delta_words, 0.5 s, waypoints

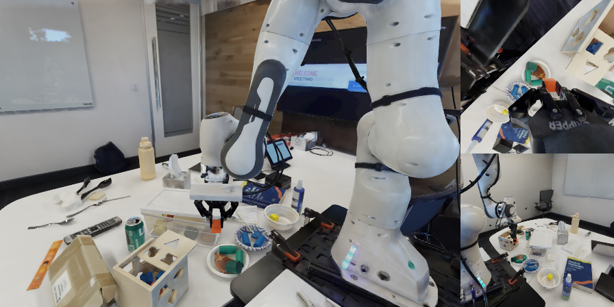R -26 443 592, 2 100 3, -100 2 4, 29. Camera 633, 1 33 94, 100 -4 0

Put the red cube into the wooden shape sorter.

R left 164 up 27 near 126 tipaway 3 cw 24 close 28
